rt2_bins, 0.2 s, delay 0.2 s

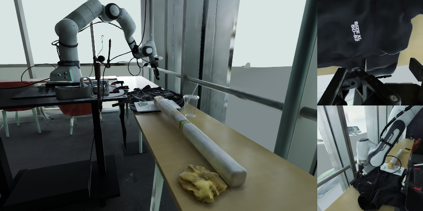R 682 263 154, 21 0 -98, 11 99 2, 77. Camera 258 -1316 372, 25 93 -28, 96 -26 0

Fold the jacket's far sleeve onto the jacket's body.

0 132 126 129 128 128 138 35
